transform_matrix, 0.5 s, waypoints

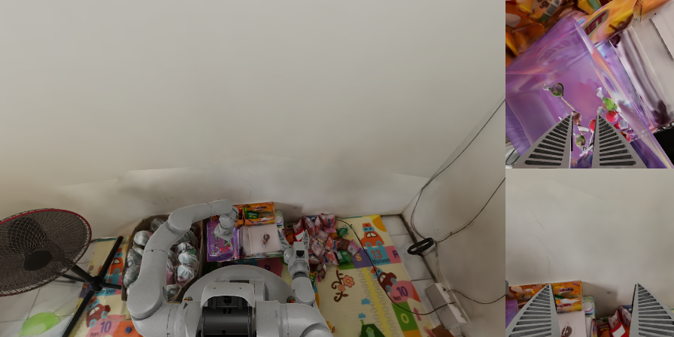R 409 -247 551, 93 -1 -36, -1 -100 1, 119. L 499 115 259, 6 20 -98, -41 -89 -21, 33. Camera -125 -64 1653, 64 0 -77, 0 -100 0
right matrix: 0.358 -0.009 0.934 0.409 0.002 -1.000 -0.010 -0.247 0.934 0.005 -0.358 0.551; gripper: 0.119
left matrix: 0.911 -0.408 0.058 0.499 -0.411 -0.888 0.205 0.115 -0.032 -0.210 -0.977 0.259; gripper: 0.033

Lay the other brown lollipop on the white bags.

left matrix: 0.908 -0.416 0.051 0.496 -0.417 -0.886 0.205 0.117 -0.041 -0.208 -0.977 0.256; gripper: 0.035
